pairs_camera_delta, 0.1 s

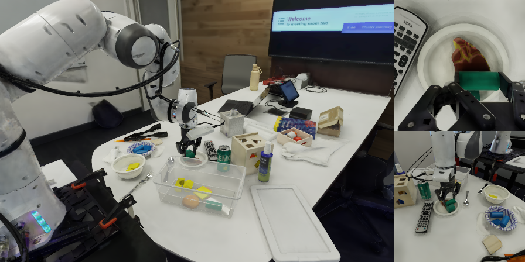R -37 124 1088, 2 90 44, -79 28 -54, 60. Camera 631, -2 -90 -44

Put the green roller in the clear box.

position x=+1 y=-2 z=-1 rotation rx=+0.1 ry=+0.0 rz=+0.1 grip=-40
